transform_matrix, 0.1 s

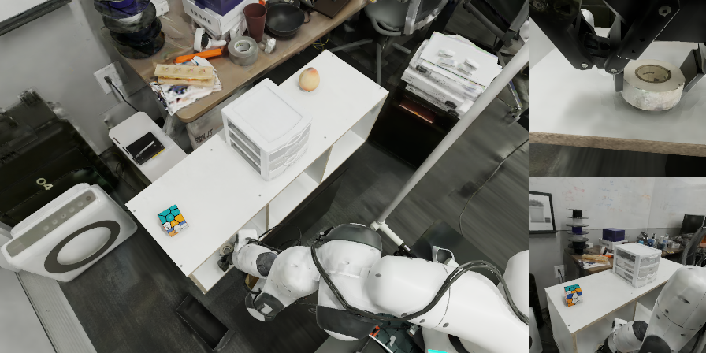R 612 283 -280, 53 11 -84, 18 -98 -1, 55. Camera 274 392 959, 35 -29 -89, -64 -77 0
matrix: 0.830 0.182 0.527 0.612 0.146 -0.983 0.109 0.283 0.538 -0.013 -0.843 -0.280; gripper: 0.055

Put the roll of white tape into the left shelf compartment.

matrix: 0.833 0.189 0.520 0.613 0.160 -0.982 0.100 0.283 0.529 0.000 -0.849 -0.284; gripper: 0.088
